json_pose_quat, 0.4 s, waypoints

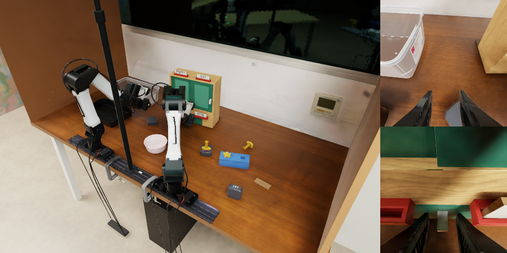R 482 3 39, 83 11 -55, 14 -99 1, 36. L 381 238 109, 83 12 -55, 14 -99 0, 34. Camera -598 -742 901, 67 47 -57, 57 -82 -1
{"right": {"position": [0.482, 0.003, 0.039], "rotation": [0.030, -0.878, -0.063, -0.474], "gripper": 0.036}, "left": {"position": [0.381, 0.238, 0.109], "rotation": [0.034, -0.877, -0.060, -0.476], "gripper": 0.034}}

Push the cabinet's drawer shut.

{"right": {"position": [0.446, -0.008, 0.055], "rotation": [0.036, -0.871, -0.060, -0.486]}}
